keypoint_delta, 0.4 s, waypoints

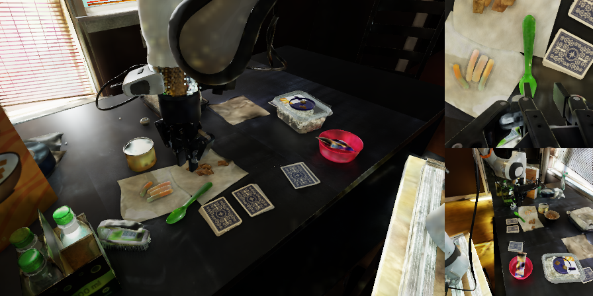R -86 351 417, -1 100 -2, 82 0 -58, 30. Camera 486, -2 60 80, 100 3 0

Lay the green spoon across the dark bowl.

R490505502505501501498501508
